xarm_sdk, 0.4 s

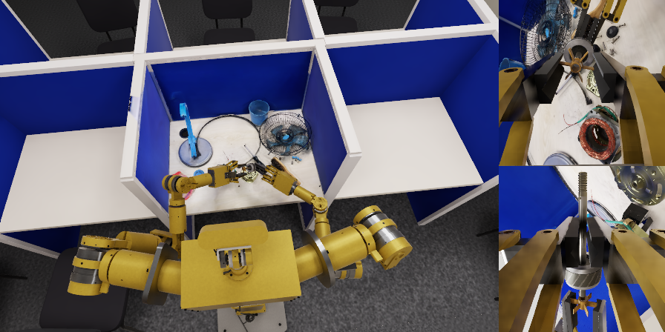R 503 -112 123, 69 68 -23, -59 37 -71, 7. L 458 -42 195, 44 -62 -65, -80 6 -60, 32. Camera -176 -34 1444, 46 -3 -89, -10 -100 -2
right.set_servo_cartesian([503.0, -111.6, 122.6, -107.5, 41.5, -57.3])
right.set_gripper_position(70)
left.set_servo_cartesian([458.1, -41.9, 194.8, -137.2, -27.8, -117.6])
left.set_gripper_position(297)

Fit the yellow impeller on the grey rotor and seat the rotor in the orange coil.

right.set_servo_cartesian([503.2, -111.5, 122.8, -107.5, 41.5, -57.3])
right.set_gripper_position(0)
left.set_servo_cartesian([458.3, -45.7, 193.7, -137.2, -27.7, -117.8])
left.set_gripper_position(252)
